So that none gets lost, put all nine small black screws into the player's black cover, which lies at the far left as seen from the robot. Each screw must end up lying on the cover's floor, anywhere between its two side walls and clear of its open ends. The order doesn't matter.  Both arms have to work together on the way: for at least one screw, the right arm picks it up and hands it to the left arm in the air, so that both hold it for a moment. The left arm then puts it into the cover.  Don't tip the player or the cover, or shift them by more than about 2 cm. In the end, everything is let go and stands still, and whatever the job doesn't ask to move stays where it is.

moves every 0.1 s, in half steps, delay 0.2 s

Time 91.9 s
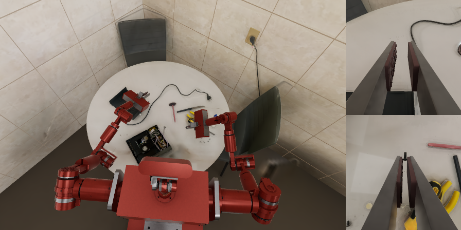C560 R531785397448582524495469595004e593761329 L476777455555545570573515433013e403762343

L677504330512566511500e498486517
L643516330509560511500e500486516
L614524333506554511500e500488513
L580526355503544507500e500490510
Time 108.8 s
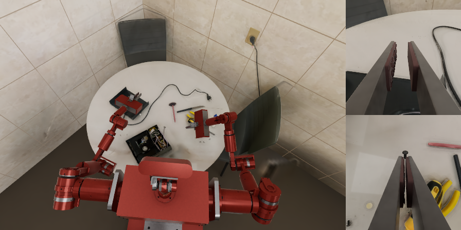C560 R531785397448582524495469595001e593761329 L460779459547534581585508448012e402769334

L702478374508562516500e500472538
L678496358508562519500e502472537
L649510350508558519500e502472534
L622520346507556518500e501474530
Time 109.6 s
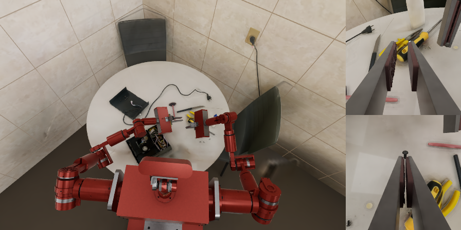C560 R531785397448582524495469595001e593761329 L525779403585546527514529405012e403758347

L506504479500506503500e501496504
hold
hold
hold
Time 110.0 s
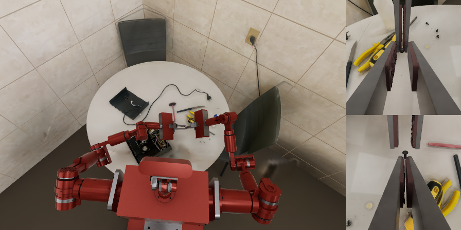C560 R531785397448582524495469595001e593761329 L528781396585548520506530405012e403757349

hold
L501502502
L504502502
L504502502e522522477
L504504502e527528470
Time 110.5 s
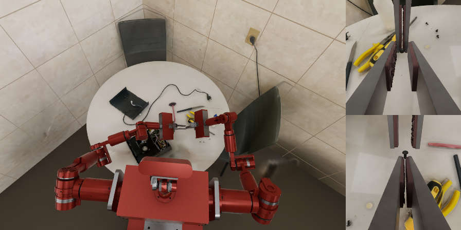C560 R531785397448582524495469595001e593761329 L528781396585549520506530405012e404758348

L504504499
L506502498
L506504501
L504504502e519516482
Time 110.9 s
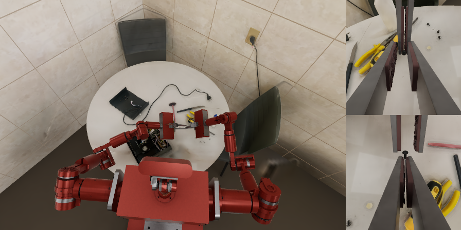C560 R531785397448582524495469595001e593761329 L529781397585548520506530405012e407761345

L503504500e521518478
L506502501
L506502501
hold
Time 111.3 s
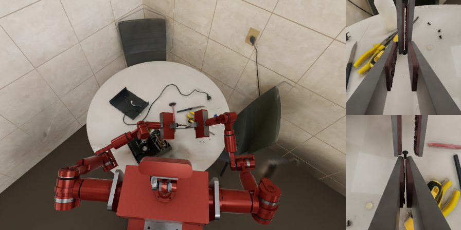C560 R531785397448582524495469595001e593761329 L529782397585548520506530405012e410762343

hold
hold
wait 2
L500500500500500500488
L500500500500500500488
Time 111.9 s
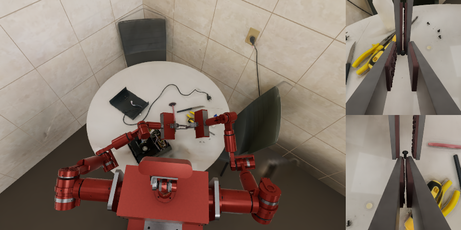C560 R531785397448582524495469595001e593761329 L530782397585548520506530405012e410762343

hold
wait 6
R500500500500498500514
R500500500500498500514
R500500500500500500506
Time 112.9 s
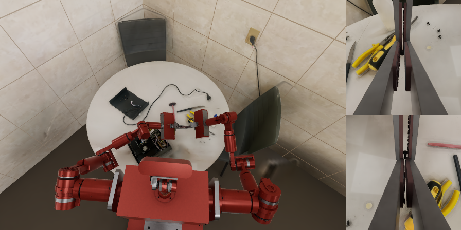C560 R531785397448582524494469595008e593761329 L530782397585548520506530405005e410762343

hold
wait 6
L499478493
L499456486
L484432500
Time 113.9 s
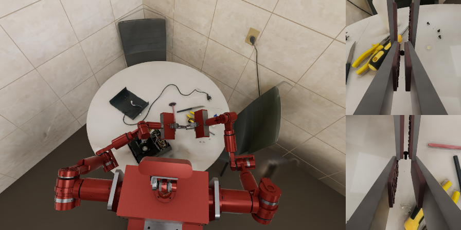C560 R531785397448582524494469595014e593761329 L529782396585549520506530405005e410761344

L473410517
L481442515
L495488504e503500500
Le505506493
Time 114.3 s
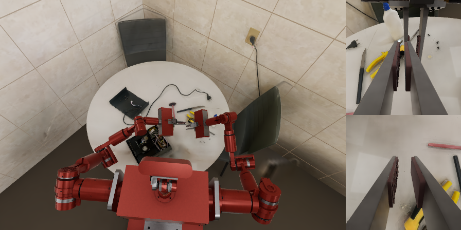C560 R531785397448582524494469595014e593761329 L527765398586547521506531405005e409758347

hold
hold
hold
L500482500
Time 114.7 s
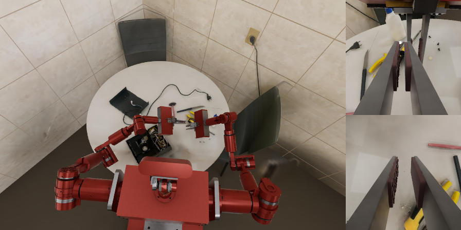C560 R531785397448582524494469595014e593761329 L526766397585548520506530405005e410757348

L500466500
L500458500
L500460500
L500460500
L500460500
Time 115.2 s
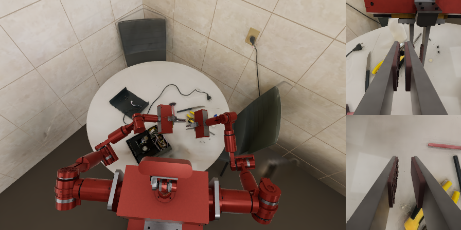C560 R531785397448582524494469595014e593761329 L526760397585549520506530405005e410755350

L501478502
L501494502
hold
hold
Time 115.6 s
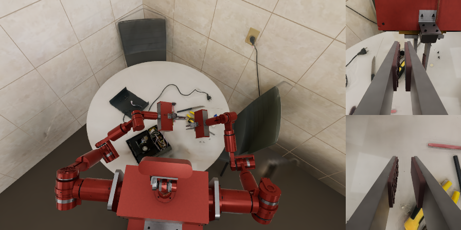C560 R531785397448582524494469595014e593761329 L526754397585548520506530405005e411753352

L491500518499492498497e499506496
L466504569495476494497e494514487
L425516630488454489497e487526477
L374534678482434484497e482534468
L324558692480424482497e477540459
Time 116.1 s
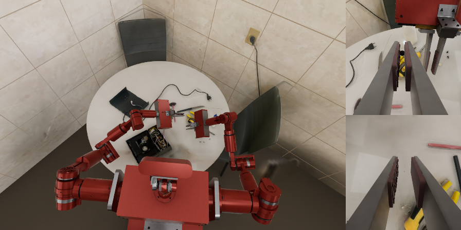C560 R531785397448582524494469595014e593761329 L518755412582545534524525406005e410756349

L274584684480416485497e476544452
L234610657480414488497e477544446
L218626613481418492497e477540446
L232622566483426495497e480534450
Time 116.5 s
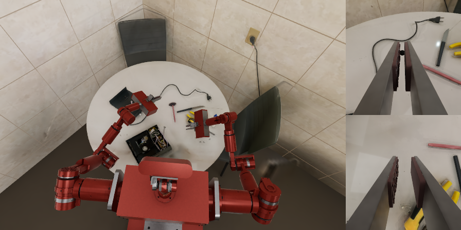C560 R531785397448582524494469595014e593761329 L471771452555545571577506436005e405764340

L258612529486436499497e483528454
L319584503490454500497e489520465
L390554494494474499497e494512477
L459520497497490500497e497506490
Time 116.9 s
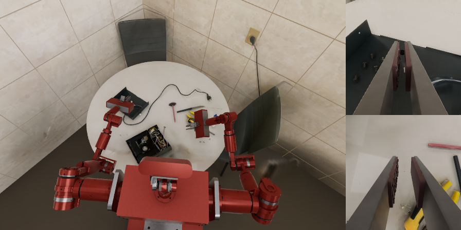C560 R531785397448582524494469595014e593761329 L420795461518552583598500479005e402770331

L493504498
hold
hold
hold
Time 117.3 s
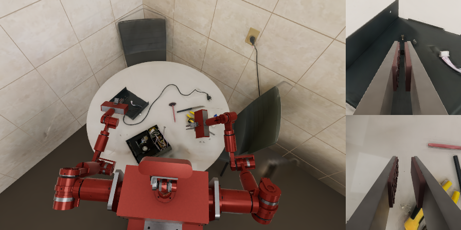C560 R531785397448582524494469595014e593761329 L415797460515553583599499483005e401771329

L500512500
L500522500
L500518500
L500508500
L500508500
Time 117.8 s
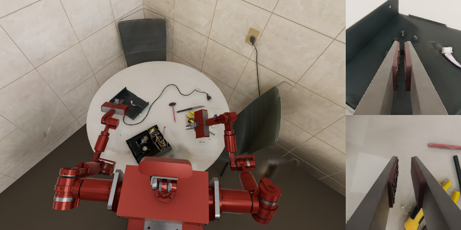C560 R531785397448582524494469595014e593761329 L415800460514553583599500483005e401771329

L500506500500500500514
L500502500500500500508
hold
hold
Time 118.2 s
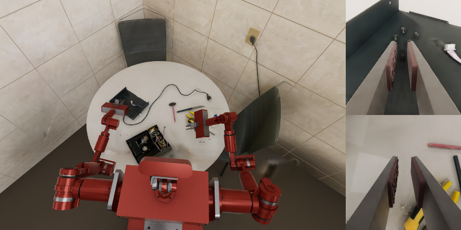C560 R531785397448582524494469595014e593761329 L415801460514553583599500483014e401771329

hold
hold
hold
L500484500
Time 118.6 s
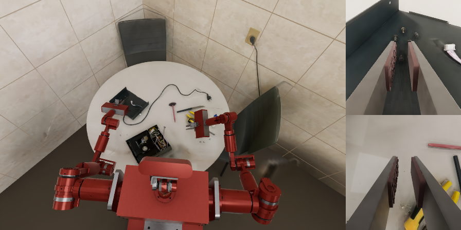C560 R531785397448582524494469595014e593761329 L415801460514553583599499483013e401771329

L500468500
L500450500
L500438500
L500464500
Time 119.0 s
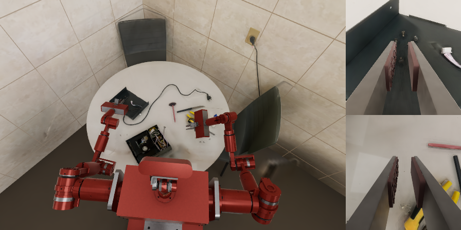C560 R531785397448582524494469595014e593761329 L415796460514554583599500483013e401771329

L500490500
hold
hold
hold
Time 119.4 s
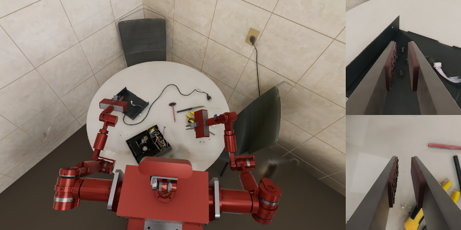C560 R531785397448582524494469595014e593761329 L415789460514553584599500483013e401770331

hold
R506508495496504495500e498498501
R527528483484514487500e500498503
R556550467471528474500e501498504
R580562456464540465500e501496504
R595558449463548461500e503498503
R598544446467550460500e503498503
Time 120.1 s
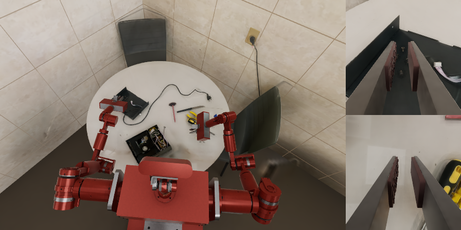C560 R542794391467593516510487599014e593761330 L415790460514553584599500483013e401770331

R592530448474550462500e503498503
R574518458482542468500e503500500
R544508475489524480500e501500502
R518502490497510493500e501500502
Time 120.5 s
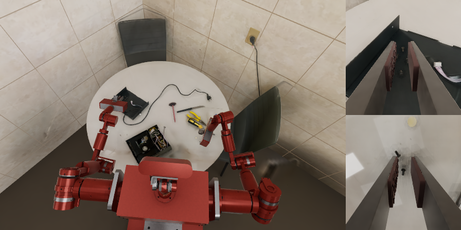C560 R561801380497600502544500590014e593760330 L415790460514553584599500483013e401770331

hold
hold
hold
hold
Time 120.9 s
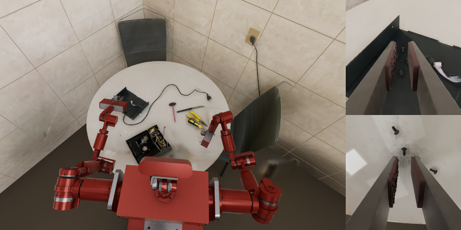C560 R564802379500600500548499588014e593760331 L415790460514553584599500483013e401770331

R500502500
R497504500
R498504501500498500500
R500506500
R500506500
hold
R499504498
R497504500500498500500
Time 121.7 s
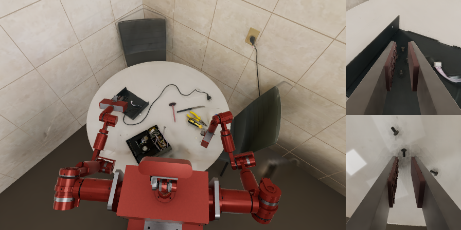C560 R563802379500600501548499588014e593760330 L415790460514553584599500483013e401770331

R498504501
R500506500
R500506500500498500500
R500504500
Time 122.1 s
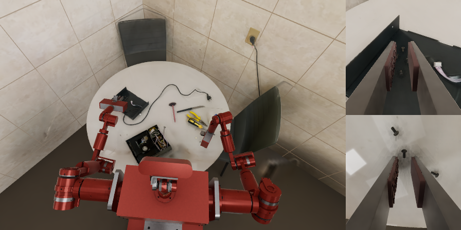C560 R563803379500600501547499588014e593760330 L415790460514553584599500483013e401770331

R500504500
R500504500
R500506500
R499506498
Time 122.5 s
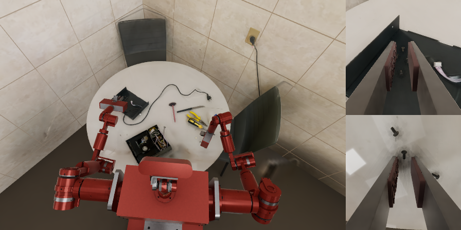C560 R563804379500600501547499589014e594761330 L415790460514553584599500483013e401770331

R500500500
R500500500
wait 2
R500502500500500500486
R500500500500500500486
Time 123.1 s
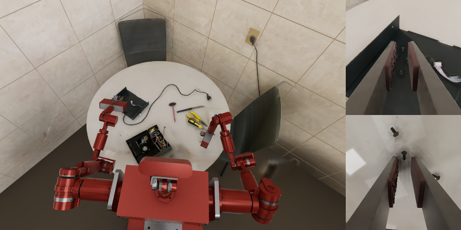C560 R563804379500600501546499589014e594761330 L415790460514553584599500483013e401770331

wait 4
R500494500
R500486500
R500478500
R500472500
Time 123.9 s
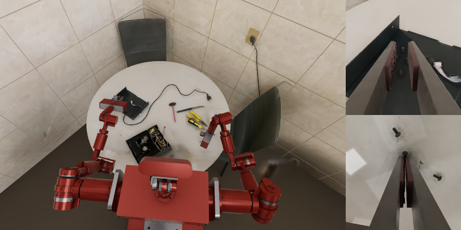C560 R563804378501600500546500589001e593760330 L415790460514553584599500483013e401770331

R500484500
R500494503
R498500501
hold
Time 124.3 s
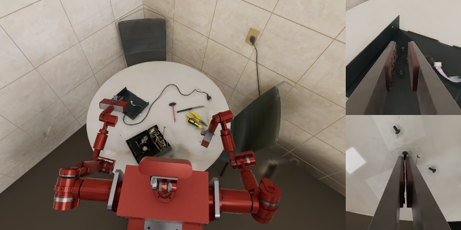C560 R564800379501600500546499589001e593759331 L415790460514553584599500483013e401770331

hold
R491498505501494504499e500500500
R467496519507480515499e500502497
R435490537517464527499e499504496
R413476548525452537499e499506493
R402462554531448542499e499506493
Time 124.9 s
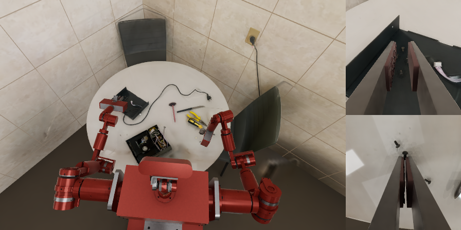C560 R556799383490599506532498595001e593759331 L415790460514553584599500483013e401770331

R404450553536452541499e499506493
R417444547536460538499e499506493
R438448538530472530499e499504496
R462464523520484518499e499502498
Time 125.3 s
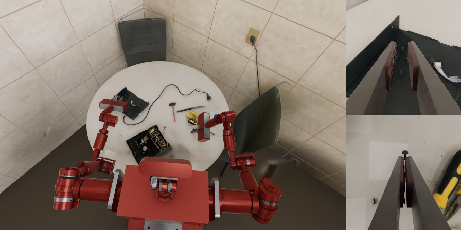C560 R536789394456588520499477597001e593760330 L415790460514553584599500483013e401770331

R486486509507494505499e500500500
hold
hold
hold
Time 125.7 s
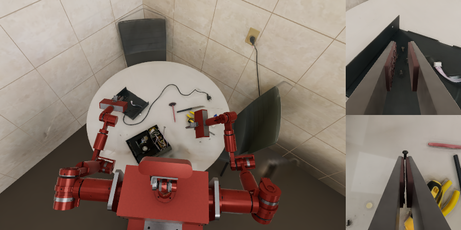C560 R531785397449582524495469595001e593761329 L415790460514553584599500483013e401770331

hold
L514494501503504500500e497498503
L558482505504516502500e498496507
L615468502508532504500e498490517
L666454494512546506500e501486523
L700452474515556509500e503482529
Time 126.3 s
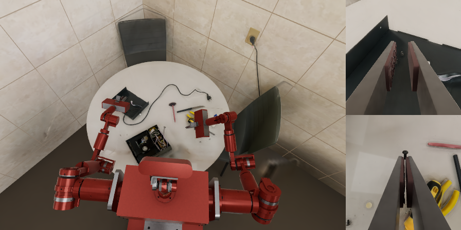C560 R531785397449582524495469595001e593761329 L428788460524551582596501471013e401769333

L720452447516562510500e502480532
L733458416516566510500e502476534
L722470389516568510500e504476533
L703486366514568511500e505474532
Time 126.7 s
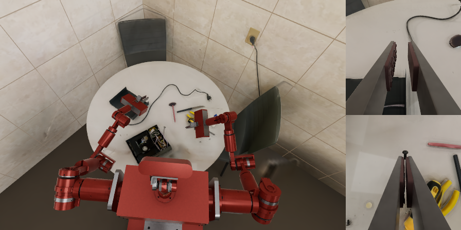C560 R531785397449582524495469595001e593761329 L475778449556545569573513433013e401765339

L682500350512566511500e505474532
L648512343512560511500e506476529
L613520351510552510500e503480523
L583526371506544508500e505482519
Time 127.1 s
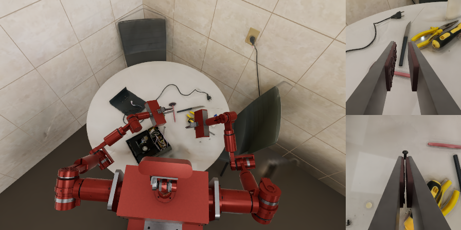C560 R531785397449582524495469595001e593761329 L514777418580545540531526408013e402760345

L553522403503532507500e504486515
L527512444503518503500e502492509
L509504480501506502500e500498503
hold
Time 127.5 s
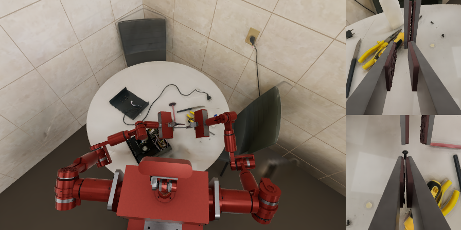C560 R531785397449582524495469595001e593761329 L527781396585548521506530405013e403757348

hold
hold
hold
L503500500
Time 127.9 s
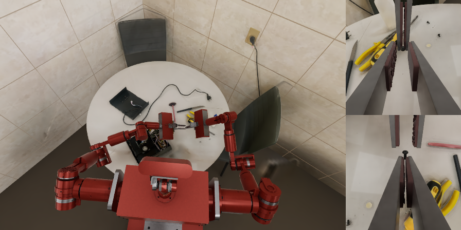C560 R531785397449582524495469595001e593761329 L527781396585548521506530405013e404758348

L506502501
L506502501e521522478
L503504500e526528471
L504502499
L506504498
L506502501
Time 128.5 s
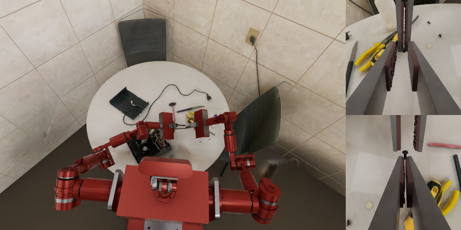C560 R531785397449582524495469595001e593761329 L528781397585548521506530405013e407760345

L504502502e520514481
L504502502e522516480
L506504498
L506502498
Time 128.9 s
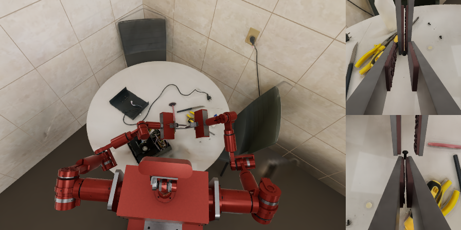C560 R531785397449582524495469595001e593761329 L529781397585548521506531405013e409761344

L506502501
hold
hold
hold
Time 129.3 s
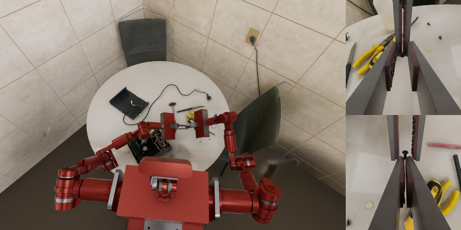C560 R531785397449582524495469595001e593761329 L530782397585548521506530405013e411762343

hold
L500500500500500500488
L500500500500500500488
hold
hold
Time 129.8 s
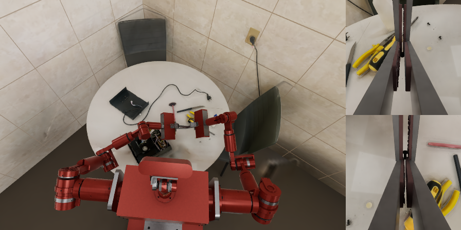C560 R531785397449582524495469595001e593761329 L530782397585548521506530405005e411762343

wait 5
R500500500500500500514
R500500500500500500514
R500500500500500500506
hold
hold
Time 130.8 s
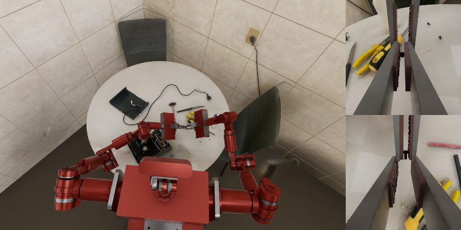C560 R531785397449582524494469595014e593761329 L530782397585548521506530405005e411762343

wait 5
L498478491
L497456484
L486430501
L473410517
L481442515
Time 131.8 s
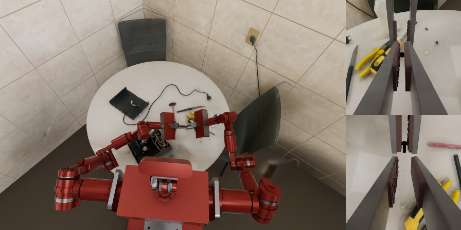C560 R531785397449582524494469595014e593761329 L529774395585549520505530405005e410761344

L494486505
hold
hold
hold
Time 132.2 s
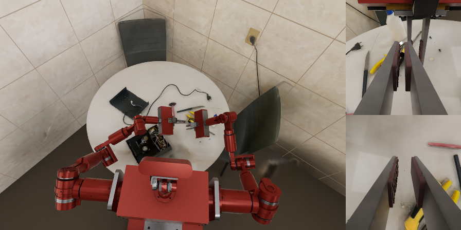C560 R531785397449582524494469595014e593761329 L527765397585548521506531405005e409757348

L491500515499494498497e497502497
L467502558493480495497e492510491
L430506611491462492497e490518482
L386516652487444490497e483526473
L340532671483430485497e479530465
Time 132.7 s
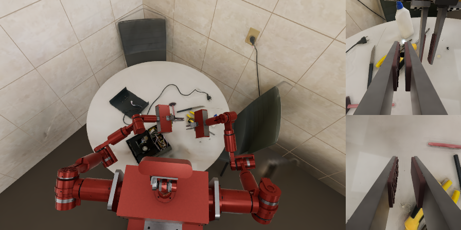C560 R531785397449582524494469595014e593761329 L519766410583546532521526406005e407760346

L295550672481422487497e477534456
L258568653480418488497e479534455
L239578620483420488497e479532452
L231586582485424491497e479530452
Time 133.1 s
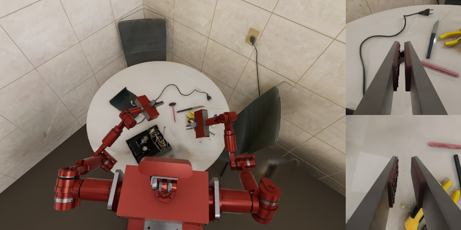C560 R531785397449582524494469595014e593761329 L477775446559546567571509431005e403766338

L242582547488430494497e483524457
L276574517489442496497e487520462
L329554500492458499497e490514472
L400532494496476501497e495508484
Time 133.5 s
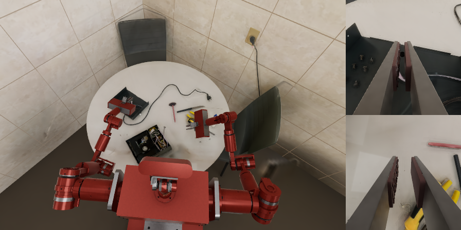C560 R531785397449582524494469595014e593761329 L422793458521551583597500476005e400771329

L463514496499490498497e498504491
L494504499
hold
hold
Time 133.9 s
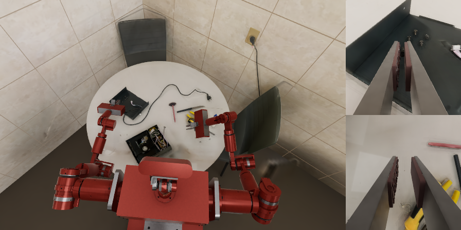C560 R531785397449582524494469595014e593761329 L409797457512553584599499487005e399773326

hold
L500512500
L500522500
L500516500
L500508500
L500508500
